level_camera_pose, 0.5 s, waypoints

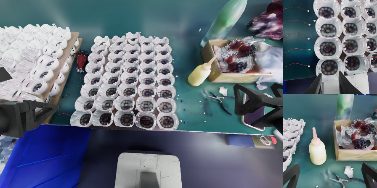R 291 234 115, 3 35 94, 100 -2 -3, 89. L -268 273 76, 23 84 49, 97 -20 -11, 24. Camera 424, -2 92 40, 100 2 0
R573558279503535594600498497089 L433568269523584549597480489024

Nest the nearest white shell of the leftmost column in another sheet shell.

R572559278 L425578264521585548598483489024
